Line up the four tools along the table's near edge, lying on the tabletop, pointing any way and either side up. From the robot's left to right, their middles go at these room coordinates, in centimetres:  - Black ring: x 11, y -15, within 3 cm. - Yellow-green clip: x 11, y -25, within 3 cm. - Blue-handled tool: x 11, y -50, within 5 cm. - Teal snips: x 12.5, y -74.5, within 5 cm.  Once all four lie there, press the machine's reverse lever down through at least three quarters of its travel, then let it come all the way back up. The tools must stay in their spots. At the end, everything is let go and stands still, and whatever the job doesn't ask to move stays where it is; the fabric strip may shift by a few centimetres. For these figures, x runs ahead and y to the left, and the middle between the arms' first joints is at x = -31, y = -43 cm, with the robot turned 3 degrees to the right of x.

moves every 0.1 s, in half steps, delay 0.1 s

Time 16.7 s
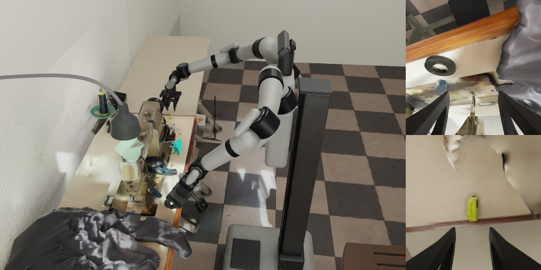C534 R457794746499600500402499520035e541707730 L472786560459588525453504412050e548681542

R499504496 L506502499
R502504498 L506502499
R502504498 L506502499
R502504498 L504502499
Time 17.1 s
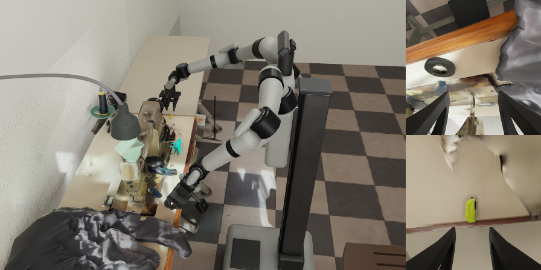C534 R457794746499600500402499520035e540708730 L473786559460588525453504412050e549681541

R502502498
hold
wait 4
R500516498
R501528496
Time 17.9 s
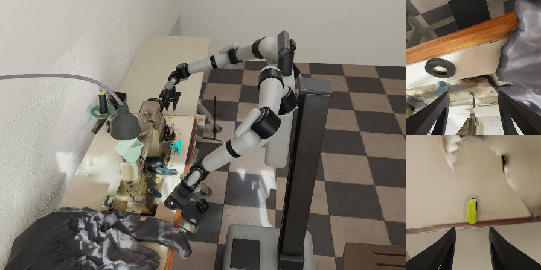C534 R457795746500600500402500520035e540708730 L473786559459588525453504412050e549681541

R501534492
R499522494
R494514499
R492512501
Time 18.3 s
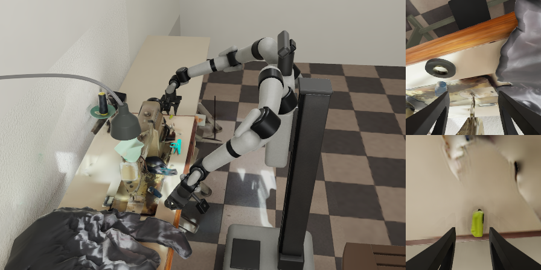C534 R459800744501600500402501520035e539711728 L473786559460588525453504412050e549681541

R494514501
R496514499
R494510501
R492508501
